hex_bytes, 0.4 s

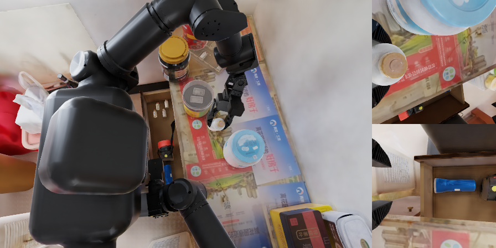R -75 857 -51, 2 99 -10, 99 0 17, 49. L 126 852 248, -26 81 -52, -97 -20 17, 49. Camera 943, 0 96 29, 100 0 0

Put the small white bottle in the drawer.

80080080080080080078D858CEFA3C8FE5074D898B
